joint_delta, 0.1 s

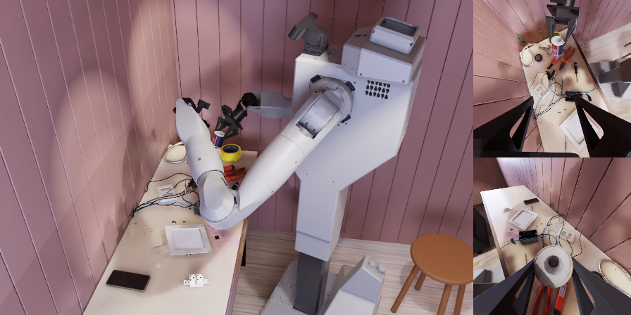R joints -8 -35 22 110 -9 -29 50, 521 -64 259, 31 81 -49, 95 -31 8, 55. L joints 32 54 -31 -118 3 38 73, 512 148 391, 18 -56 -81, -97 1 -22, 73. Torso joints -170. Base. Camera -359 1457 1335, 38 -73 -56, -89 -46 0

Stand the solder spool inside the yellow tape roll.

R522490484505500479482459 L500500500500500500500502 B500500500
